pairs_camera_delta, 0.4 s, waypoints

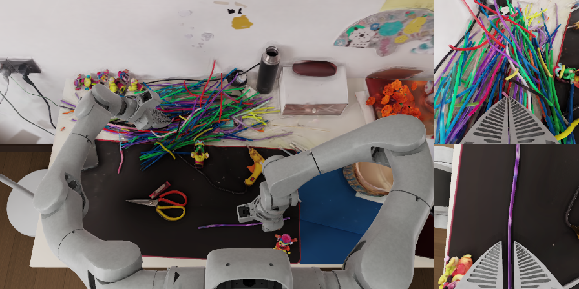R 154 255 1226, 2 40 92, -14 -91 40, 18. L -180 -84 1372, 50 14 85, 39 85 -36, 0. Camera 1256, -1 -39 -92

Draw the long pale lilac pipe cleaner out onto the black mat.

R: position x=+1 y=-49 z=-64 rotation rx=+0.5 ry=-0.2 rz=-0.1 grip=+2
